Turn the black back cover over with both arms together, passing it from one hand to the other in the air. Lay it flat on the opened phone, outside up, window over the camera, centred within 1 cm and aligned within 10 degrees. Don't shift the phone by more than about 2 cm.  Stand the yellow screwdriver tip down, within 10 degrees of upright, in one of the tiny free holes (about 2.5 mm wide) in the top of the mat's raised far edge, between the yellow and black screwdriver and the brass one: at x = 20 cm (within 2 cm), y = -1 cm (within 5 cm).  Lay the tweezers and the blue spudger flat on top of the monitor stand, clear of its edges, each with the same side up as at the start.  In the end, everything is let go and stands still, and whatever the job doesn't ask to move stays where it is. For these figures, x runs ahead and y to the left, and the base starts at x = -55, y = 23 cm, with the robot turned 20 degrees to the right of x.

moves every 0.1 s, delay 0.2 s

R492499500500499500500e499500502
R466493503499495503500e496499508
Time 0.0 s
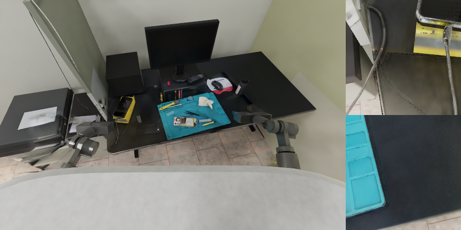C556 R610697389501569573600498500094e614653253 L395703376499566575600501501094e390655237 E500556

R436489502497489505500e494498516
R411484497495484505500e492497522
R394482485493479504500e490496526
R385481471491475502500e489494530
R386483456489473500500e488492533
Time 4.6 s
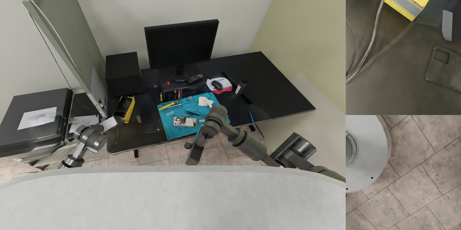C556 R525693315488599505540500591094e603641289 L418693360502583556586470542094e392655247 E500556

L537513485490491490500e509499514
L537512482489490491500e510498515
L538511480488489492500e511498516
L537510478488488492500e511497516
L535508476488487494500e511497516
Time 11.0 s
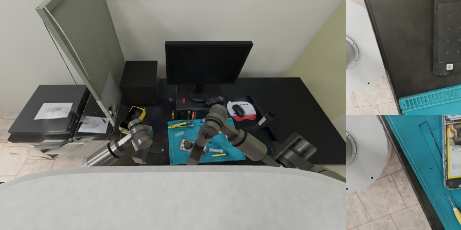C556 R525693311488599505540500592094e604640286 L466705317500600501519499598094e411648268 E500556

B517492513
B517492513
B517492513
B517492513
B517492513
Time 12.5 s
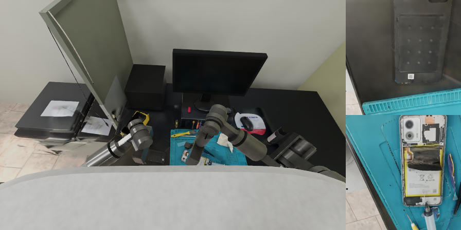C556 R527697315488599505540500592094e606644290 L468709321500600501519499598094e413652272 E500556

B517492513
B512494509
B508496506
hold
hold
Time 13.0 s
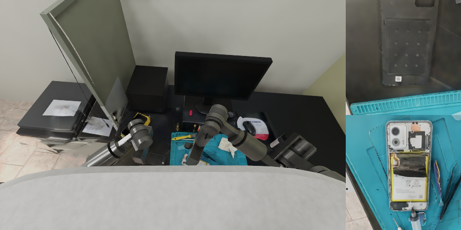C556 R523692318488599505540500591094e602639292 L464704324500600501520499598094e408648275 E500556

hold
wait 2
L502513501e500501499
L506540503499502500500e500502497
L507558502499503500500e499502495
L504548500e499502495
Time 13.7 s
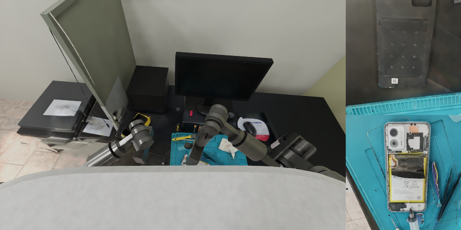C557 R524696314488599505542500591094e602643287 L466713322500600500523500597094e408651273 E500556

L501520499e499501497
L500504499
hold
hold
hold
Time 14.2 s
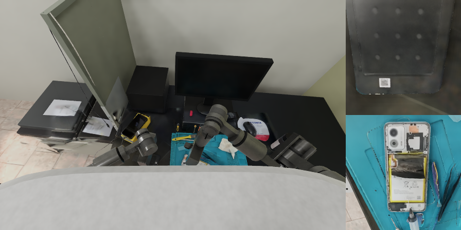C557 R524696314488599505542500591094e602643287 L467728321500600499525501597094e408652272 E500556

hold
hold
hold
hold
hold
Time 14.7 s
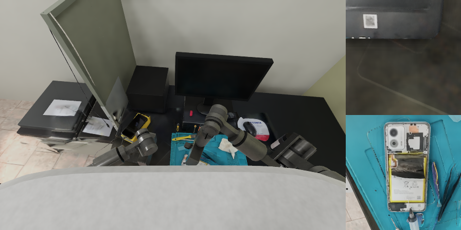C557 R524696314488599505542500591094e602643287 L467728321500600499525501597094e407652272 E500556

L475501504500502500500e479502499
L430499510500503500500e442501497
L421496511500502500500e436499496
L459498505e468498497
L492500500
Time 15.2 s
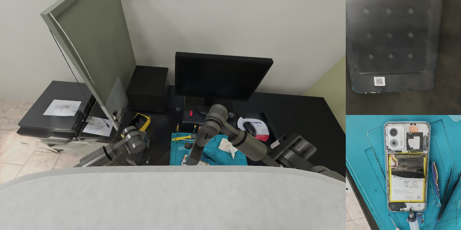C557 R524696314488599505542500591094e602643287 L450727325500600500528500596094e396652272 E500556

hold
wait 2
L501502500
L501504500
L501504499
L501503499
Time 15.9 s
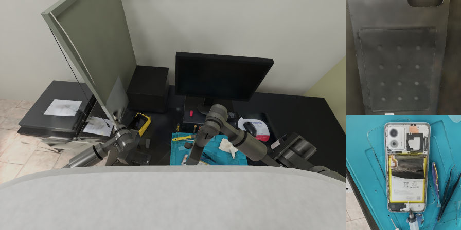C557 R524696314488599505542500591094e602643287 L443727326500600500528500596094e388652271 E500556

L501503499
L500503500
L500503500e506503495
L501503500e507503495
L501504499
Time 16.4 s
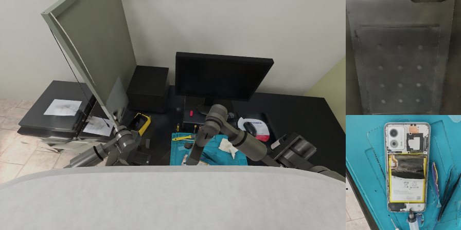C557 R524696314488599505542500591094e602643287 L444729325500600500528500596094e389652270 E500556

L501504500
L501503500
L500503500
L500503500
hold
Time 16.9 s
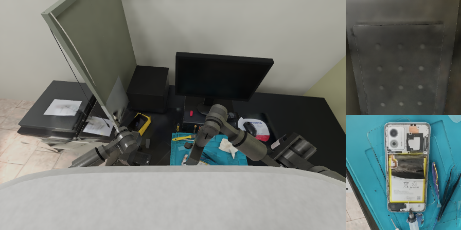C557 R524696314488599505542500591094e602643287 L445730325500600500528500596094e391653269 E500556

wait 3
L500500500500500500495
L500500499500500500495
L500501499500500500490
L500501500500500500490
L500500500500500500490
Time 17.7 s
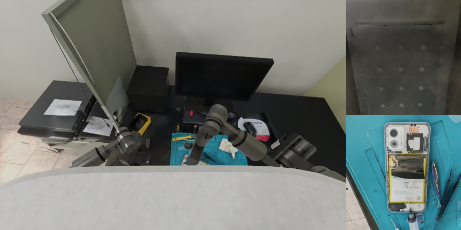C557 R524696314488599505542500591094e602643287 L445731325500600500528500596088e391653269 E500556

L500499500500500500490
L500499500500500500490
L500499500500500500490
L500500500500500500490
L500500500500500500495
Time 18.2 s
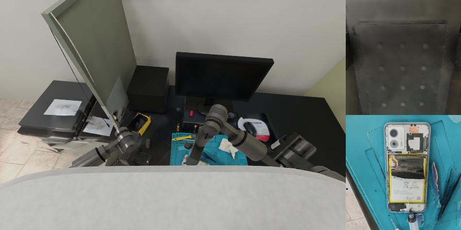C557 R524696314488599505542500591094e602643287 L445731325500600500528500596073e391653269 E500556

L500499500500500500495
L500494499500500500495
L500488500500500500505
L500486500
L500486500
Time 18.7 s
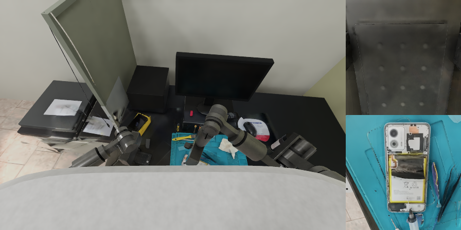C557 R524696314488599505542500591094e602643287 L445729324500600500528500596073e391653269 E500556

L500487500
L500493500
hold
hold
hold
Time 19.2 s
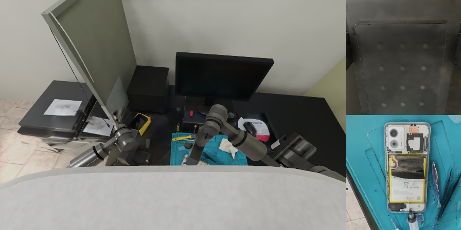C557 R524696314488599505542500591094e602643287 L445724324500600500528500596073e390652269 E500556

hold
R499500499499500501500 L502498500502501499500
R498500499499500502500 L504497500505502498500
R498499499497501504500 L508495499508504495500
R497499499495502505500 L510492498510505494500
R497500499496501504500 L507494498507504495500
R496499498496501505500 L508495498507505495500e494506477
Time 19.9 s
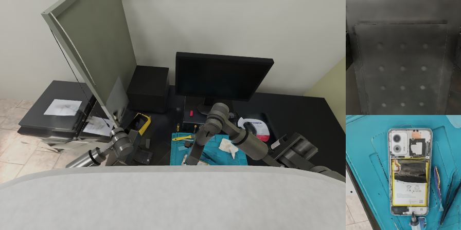C557 R523695315484599503543504590094e603643287 L448721325506599509532490594073e387653265 E500556

R495498498494502507500 L510493498510505494500e494507471
R496499499494502506500 L509494497509504494500
R496499499495502506500 L508494498509505495500
R495499498494502507500 L510493498510505494500
R496499498494502506500 L509494497508505494500e493503473
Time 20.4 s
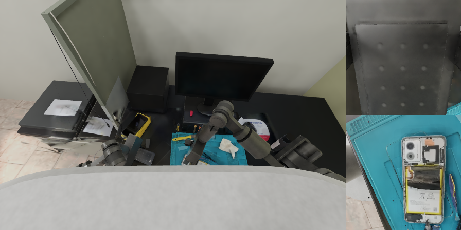C557 R520694314474596494545517588094e605644285 L453717324518595524538471588073e382656253 E500556

R496498499495502506500 L508493497509505494500e494503472
R495498499494502507500 L510492498510504493500
R495499499495501506500 L509494497508504495500
R496499498495502506500 L509494498509505495500
R495498498494502507500 L510492498511506493500
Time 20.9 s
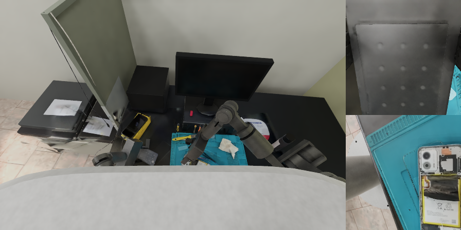C557 R518693313462591486545532584094e607645282 L458713323532587538541451577073e376656240 E500556

R496499499494501506500 L508493497509505494500e492498477
R496499499494502506500 L509493498508504495500e495498479
R495498499494502507500 L510492498509505494500
R495498499495502506500 L509493498509505494500
R495498499495502506500 L508494497509504494500
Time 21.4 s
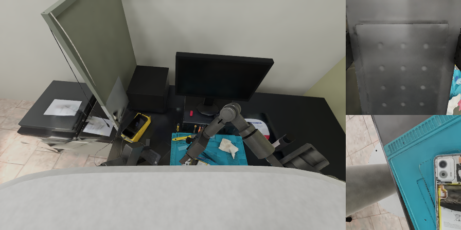C557 R515693312451584478543546578094e608647279 L464708322546574549541434563072e370655230 E500556

R495498498494502507500 L510492497510505494500
R496498498494502506500 L509493498509505495500
R495498499495502506500 L509493498509505494500
R495498499494502507500 L510492498510505494500
R496498499494502506500 L509493497509504495500
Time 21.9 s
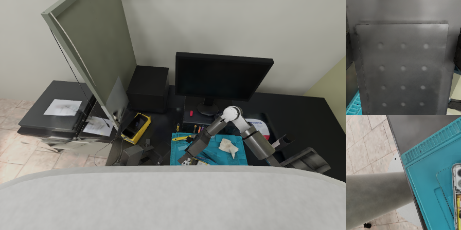C557 R513692311441576471540558571094e609648277 L470703322559558556537419546072e366653223 E500556

R495498499495502506500 L509492497509505494500
R495498499494502507500 L510492498510506493500e498498494
R496498499495502506500 L509493499509504494500
R495498499495502506500 L509492498509504495500
R494498499494502507500 L511491497510505494500
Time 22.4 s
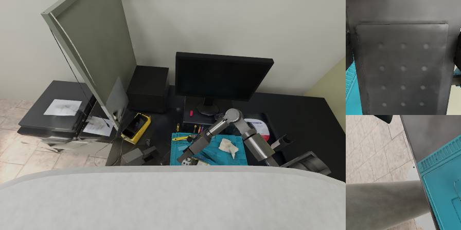C557 R511691311432565466535569563094e608649274 L475699320570540559530409527072e365651218 E500556

R495498499494502507500 L509493498509505494500
R496497499494502507500 L509492498509505494500
R495497499494502507500 L510491499510505494500
R495498499495502506500 L509492499509504494500
R496498499495502505500 L509492499508504494500
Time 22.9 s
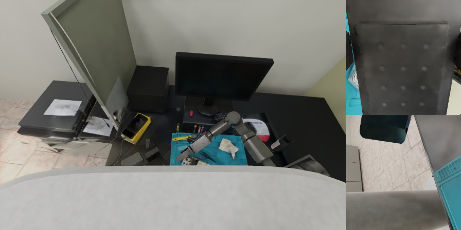C557 R508690310423552463528580554094e606650272 L480695318579522557521403508072e367652216 E500556

R496498500495502506500 L509492499508504494500
R496498500496502506500 L508493499508504495500
R497498500497501504500 L506495499506503497500
R497498500497501503500 L505495500505503497500
R497498500496501504500 L506495499506503496500
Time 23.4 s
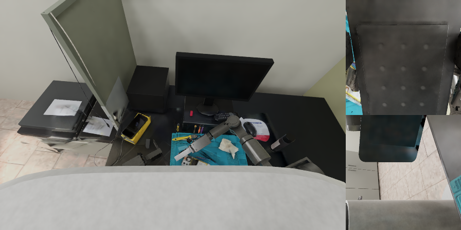C557 R506689310417541462521586546094e604651271 L484691317585505553511401492072e372654219 E500556

R497499499497501504500 L506494499506503496500e510503506
R497499500497501504500 L505495500505502497500
R498498500497501503500 L505496500505502497500
R499498500498501502500 L504497499503502498500
R499499500499501502500 L503497500503502498500
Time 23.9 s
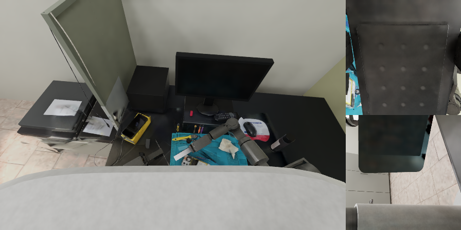C557 R505689310414533461516590541094e602651270 L487689317587494548504402481072e376656223 E500556

R499500500499501502500 L503497500503502498500
R499499500498501502500 L503497500503501498500
R499499500 L503497499503501498500
R498499500499500502500 L503497500503501498500
L502497500503501498500
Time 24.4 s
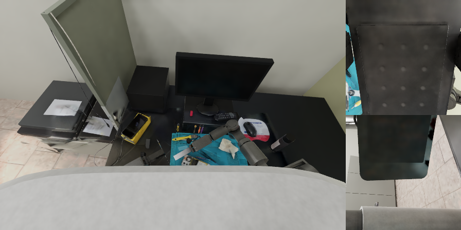C557 R504688310413529461514592538094e601651270 L489687317589488545499403476072e378656226 E500556

R499499501499501502500 L503497500502501498500
L503498500502501499500
R499500500499501501500 L502498499503502499500
R499500500 L502498499502501499500
R500499501499500501500 L502498500502501499500
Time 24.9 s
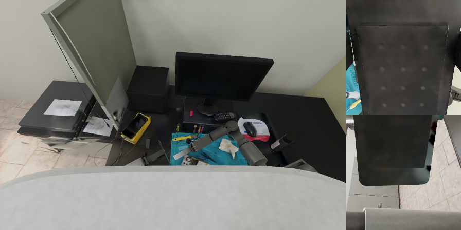C557 R504688309412526461512593536094e600651270 L490686316589483542496404471072e380657229 E500556

R499499500498500502500 L502498500503501498500
L503497500503501498500
R499500500499501501500 L503497500502501498500
hold
hold
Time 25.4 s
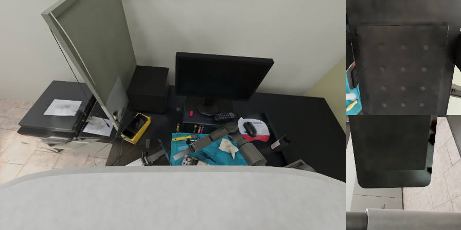C557 R503688309411524461510593534094e600651270 L491685316589479540492406467072e381657232 E500556

hold
hold
hold
hold
hold
hold
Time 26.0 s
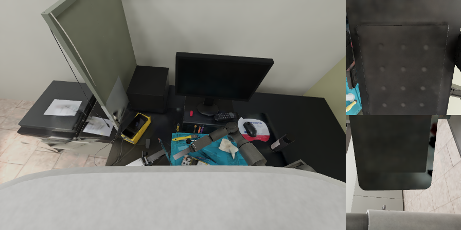C557 R503688309411524461510594534094e599651269 L491685316589478540492406467072e382658232 E500556

R494499498e495500500
R482499494499500500500e489500499
R479499493e488500499
R489499497e493500501
R498500500
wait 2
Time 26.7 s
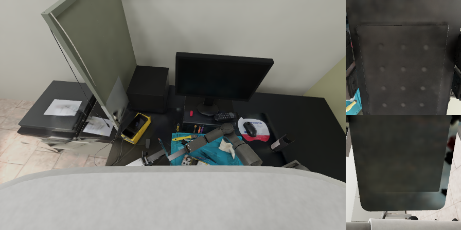C557 R497687308411523461509594533094e596652269 L491685316589478540492406467072e382658232 E500556

hold
R499501499
R497501498
R497501498
R497501499
R497501499
R498501499
R498501499
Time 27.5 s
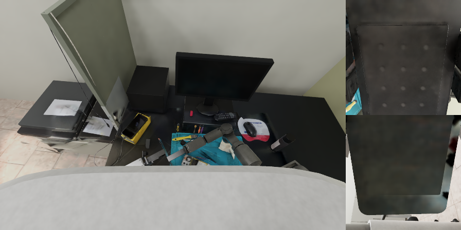C557 R496687307411523461509594533094e595652269 L491685316589478540492406467072e382658232 E500556

R498501499
R497501499
R497501499
R497501498
R498500499
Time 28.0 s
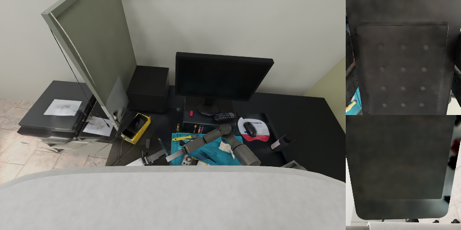C557 R494688307411523461510594533094e594652268 L491685316589478540492406467072e382658232 E500556

R499500500500499500495
R500500500500500500495
R500500500500500500490
R500501500500500500490
R500500500500500500490
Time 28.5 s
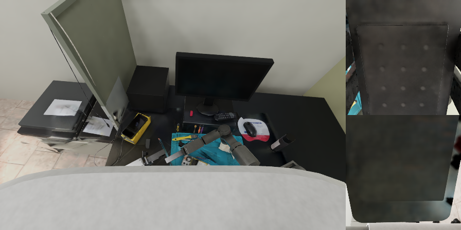C557 R493688306411523461509594533087e594652268 L491685316589478540492406467072e382658232 E500556

R500500500500500500490
R500500500500500500490
R500500500500500500490
R500500500500500500490
R500500499500500500495
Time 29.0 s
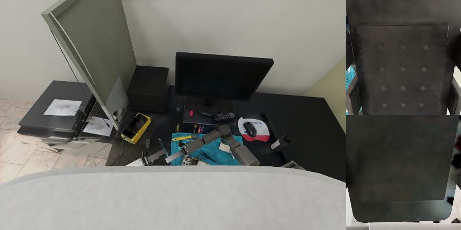C557 R494688306411523461509594533074e594652268 L491685316589478540492406466072e382658232 E500556

R500500500500500500495
R500500500500500500495
R500500500500500500505
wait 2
L500501499500500500522
L500500500500500500522
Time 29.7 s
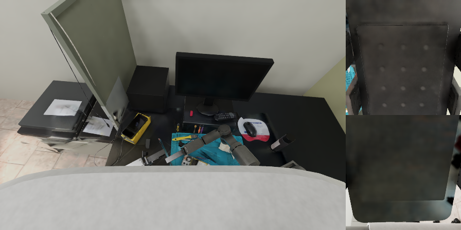C557 R494688306411523461510594533074e594652268 L491685316589478540492406467072e382658232 E500556

L500500500500500501507
hold
hold
hold
R501500501 L499500500
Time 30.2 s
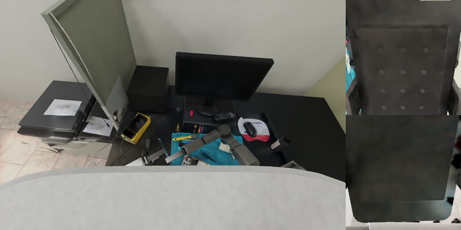C557 R494688306411523461510594533074e594652268 L491684317589478540492406467094e382658232 E500556

R503500501 L498501499
R506499502 L495502498
R508499504 L492502498501500500500
R510503503503499496500 L494503501504501503500
R513505502505497493500 L496503505506501506500
R510504502504498495500 L497502505505500504500
R509506501505498494500 L499502506505500505500
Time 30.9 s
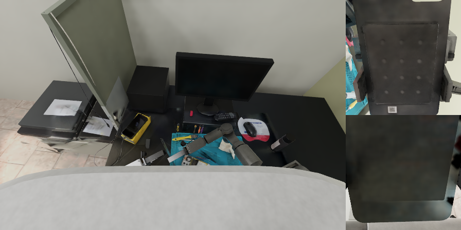C557 R497689306412527460512593535074e596652268 L489686316590479538494407464094e380657233 E500556

R511508500506497492500 L500502510507501507500
R512509501506497491500 L499503511509501508500
R508506501504498495500 L499501507506500505500
R508506501504498495500 L500502506505501504500
R511508500506498492500 L500503509507501507500
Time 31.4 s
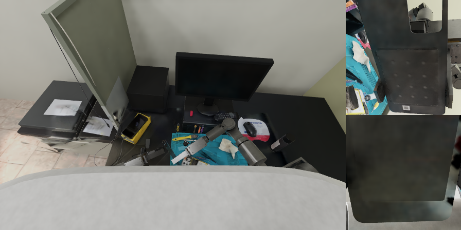C557 R503692307419541459522587544074e601651270 L489687320592485535504412452094e378657238 E500556

R512508500507497491500 L499502511508500508500
R508505500504498495500 L499501506505500505500
R508505501504498495500 L500502507505501505500
R511508501506497492500 L500503509508501507500
R512508501507497491500 L499503511509501507500
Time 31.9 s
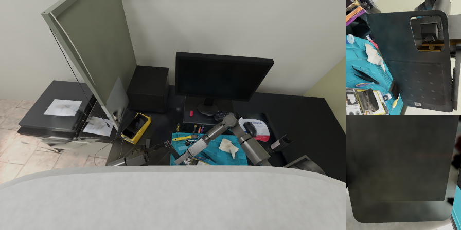C557 R507695307426555460530579553074e605651272 L489688324594491533512419443094e376656241 E500556

R508505501504498495500 L499502506505501504500
R508505500504498495500 L499502507505500505500
R511508500506498492500 L500503509507500507500
R512509501507497491500 L500504510508501508500
R508506501504498494500 L500501507505501505500
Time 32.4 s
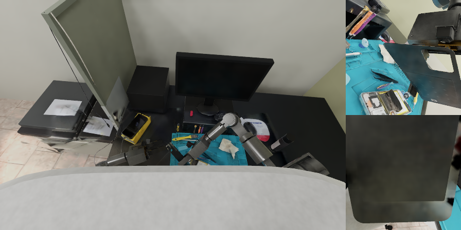C557 R513699307436568463537569562074e607650273 L488690329595498531520429433094e374655246 E500556

R508505501504498495500 L499502507505500505500
R511507500506497492500 L499503509508500507500
R512508500507497491500 L499503509508501508500
R508505501504498495500 L500501506505501505500
R508506501504498495500 L499502507505501505500
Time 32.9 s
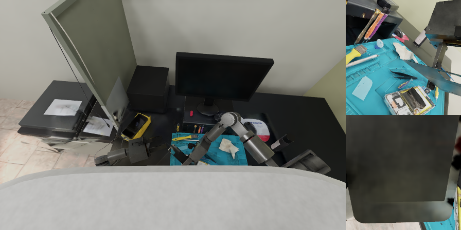C557 R518703307448580468542556571074e609649275 L488691333595505530527441424094e373654250 E500556

R511508501506498492500 L500503510508501507500
R512508501506497491500 L499503511509500507500
R508505501504498495500 L499502506505500504500
R508505501504498495500 L500502506505501505500
R511507500506497492500 L500502510507501507500
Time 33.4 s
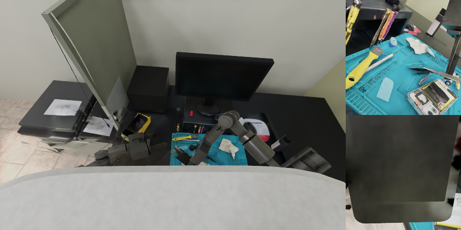C557 R523706307460588474545544578074e611648276 L488692338595512530532454417094e371653254 E500556

R512508500507497491500 L499502511508500508500
R508505501504498494500 L499502507505500505500
R508505501504498495500 L499502507505501504500
R511507501506498492500 L499503509508501507500
R512508501507497491500 L499503510509501508500
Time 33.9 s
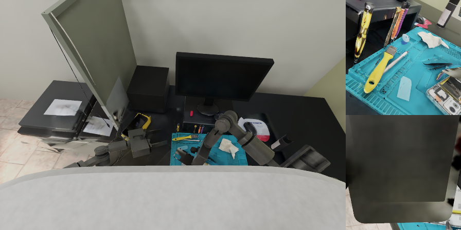C557 R528710307473594481546530584074e611648277 L488693342594518530535468412094e370652258 E500556

R507505500504498495500 L499502506505500505500
R507505500504498495500 L500501507505500504500
R510506501506498492500 L500502509507501506500
R510506501506498492500 L499502510507501507500e495495512
R508505501504498495500 L499502507506500505500
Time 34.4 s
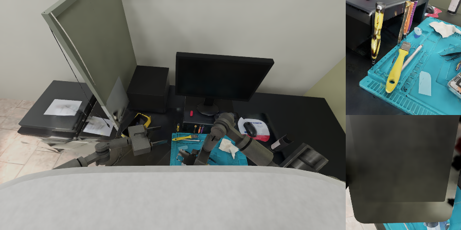C557 R534713308487599490545515588074e611647278 L488695346592525532537483408094e369650261 E500556

R506506500503498496500 L499501505504500504500
R506507500503499496500 L500501505503500503500
R505507500502499497500 L500501504503500503500
R504506501502499497500e494505491 L500500504503500503500
R504505500502499497500e493506489 L499501503503501502500
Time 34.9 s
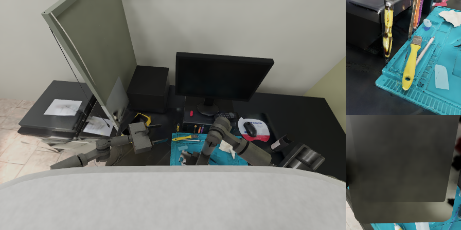C557 R538716308496600497543505590074e610648278 L488696350589530534537495407094e368649265 E500556

R502504499 L499501502
R501504500
R501505500
R501505500
R501504500501500499500e496504493
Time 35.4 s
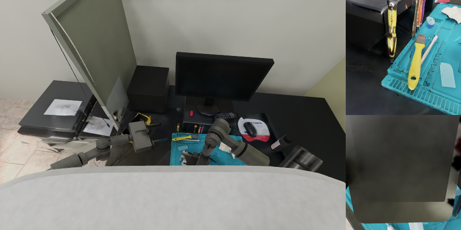C557 R539718309499600499542501591074e608649275 L488696350589530534536498407094e368648266 E500556

R500504500e495504492 L500500501501500501500
R500504500
R501503500
R500503500
R500503500
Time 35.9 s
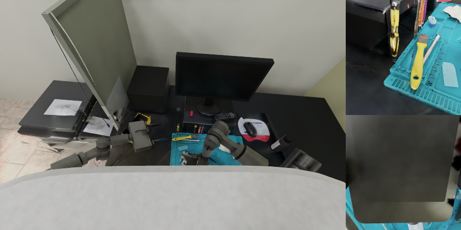C557 R539720308500600500542500591074e607650273 L488696351589531534536499407094e368648266 E500556

R500503500
R501503500
R500503501e496503494
R500503501e496503494
R500503499
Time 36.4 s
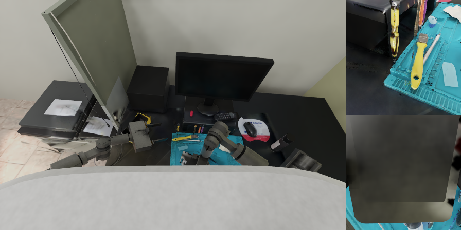C557 R539722309500600500542500591074e607650272 L488696351589531534536499407094e368648266 E500556

R500503500
R500503500
hold
hold
hold
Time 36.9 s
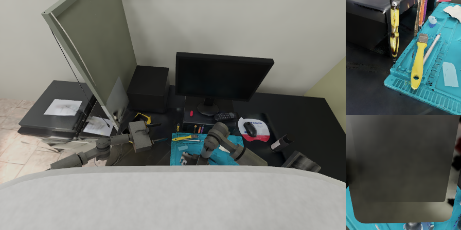C557 R539723309500600500542500591074e606651271 L488696351589531534536499407094e368648266 E500556

hold
R504505498500500500490
R506510496
R507511496
R507510496
R504506498500500500514
R501501500500500500509
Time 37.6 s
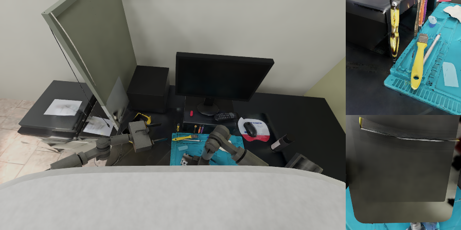C557 R541727307500600500542500591074e608652269 L488696351589531534536499407094e368648266 E500556

hold
hold
hold
hold
hold
